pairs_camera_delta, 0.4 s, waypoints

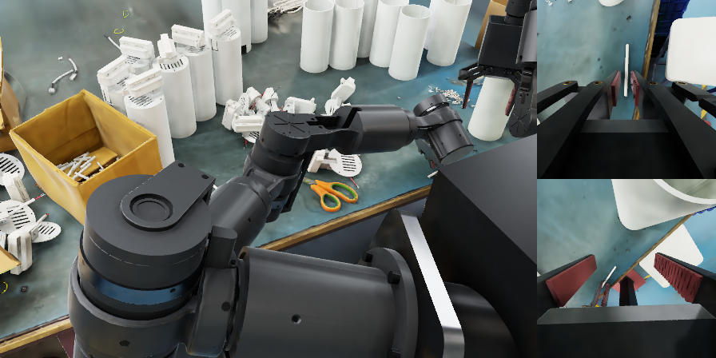R 503 -160 1175, 1 74 67, 95 21 -25, 86. L 396 -27 1174, 34 26 90, 58 70 -42, 17. Camera 817, 0 -72 -69

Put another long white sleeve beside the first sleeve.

R: position x=+0 y=+0 z=+0 rotation rx=+0.1 ry=+0.0 rz=-0.1 | L: position x=-11 y=+1 z=-9 rotation rx=+0.0 ry=+0.4 rz=+0.0 grip=+1
